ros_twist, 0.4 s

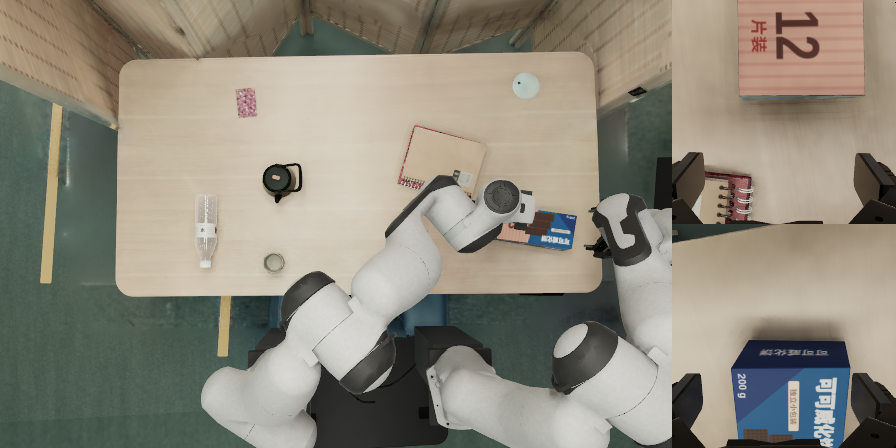R 387 -577 106, 5 16 -99, -99 17 -2, 85. L 434 -314 104, -2 -23 -97, -98 18 -3, 85. Camera 334 83 1365, 6 0 -100, -1 -100 -1

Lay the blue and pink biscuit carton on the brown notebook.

right_twist: {linear: {x: -0.008, y: -0.013, z: 0.000}, angular: {x: 0.00, y: 0.00, z: 0.00}}
right_gripper: {position: 0.085}
left_twist: {linear: {x: -0.010, y: -0.012, z: 0.000}, angular: {x: 0.00, y: 0.01, z: 0.01}}
left_gripper: {position: 0.085}
